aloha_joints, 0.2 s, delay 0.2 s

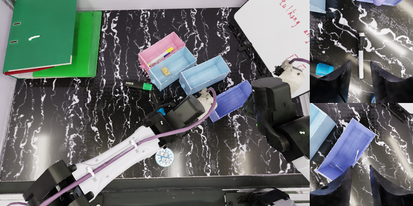R joints 19 73 59 -41 30 36, 307 -275 164, 63 -32 -71, -46 -89 -1, 27. L joints -54 113 80 -23 0 1, 272 -72 58, 33 -46 -83, -82 -57 0, 32. Camera 141 26 762, 27 0 -96, -2 -100 -1
[-0.947, 1.967, 1.388, -0.401, 0.008, 0.011, 0.38, 0.329, 1.280, 1.025, -0.717, 0.523, 0.633, 0.33]

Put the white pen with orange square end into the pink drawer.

[-0.946, 2.001, 1.291, -0.249, 0.016, 0.018, 0.38, 0.329, 1.280, 1.025, -0.717, 0.523, 0.633, 0.33]
